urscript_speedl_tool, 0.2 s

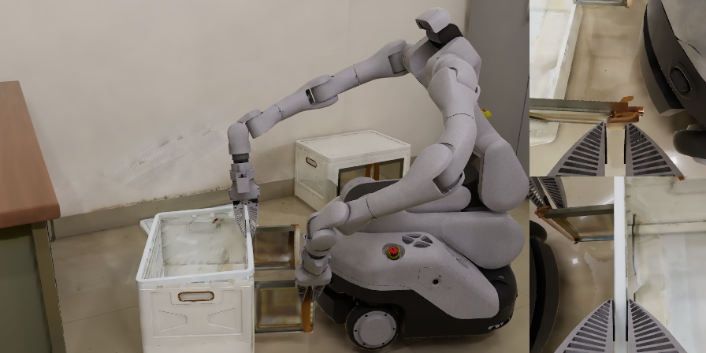R -54 806 1658, 10 96 -25, -99 9 -5, 16. L 131 924 1451, -5 90 44, 99 0 13, 24. Base. Camera 1133, 0 34 94, 100 0 0

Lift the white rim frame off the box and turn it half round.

speedl(in_tool([0.019, -0.023, -0.007, -0.02, 0.00, -0.01]), a=5) # right
rq_move(252) # right
speedl(in_tool([0.000, 0.000, 0.000, 0.00, 0.00, 0.00]), a=5) # left
rq_move(229) # left
set_base([0.000, 0.000, 0.00])
